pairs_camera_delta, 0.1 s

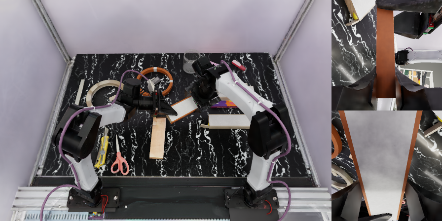R 112 -29 964, -9 29 95, 52 83 -20, 64. L 31 10 931, 97 5 23, 24 -35 -90, 22. Camera 949, -2 -52 -85

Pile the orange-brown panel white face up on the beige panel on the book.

R: rotation rx=+0.0 ry=+0.1 rz=-0.1 grip=-41 | L: position x=+0 y=+1 z=+1 rotation rx=-0.2 ry=-0.1 rz=+0.0 grip=+39
